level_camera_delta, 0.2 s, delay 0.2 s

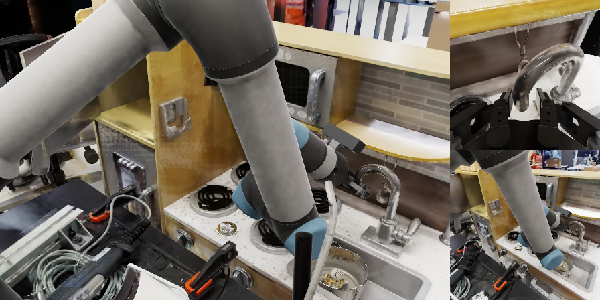R 297 527 771, 67 64 36, 48 0 -88, 32. Camera 656, 0 49 87, 100 0 0

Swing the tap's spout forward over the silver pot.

R494503447493463508501
